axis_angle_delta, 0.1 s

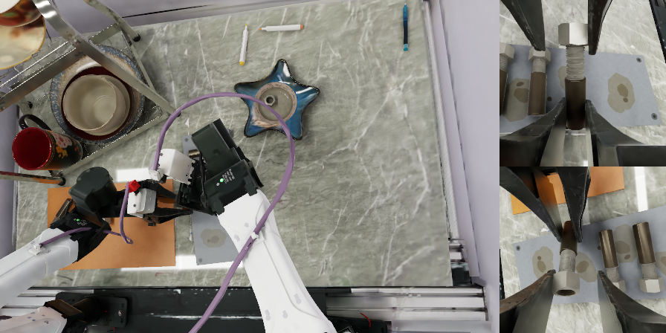R 296 -2 109, -18 74 -65, 96 -3 -29, 47. L 272 42 71, 3 -96 -27, -97 -9 22, 21. Camera 304 -194 707, 10 15 -98, 3 -99 -14

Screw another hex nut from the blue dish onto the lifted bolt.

right position: -1.2 -0.9 -0.5; rotation: 0.09 -0.68 0.73 26.1; gripper: 4.6
left gripper: 0.0
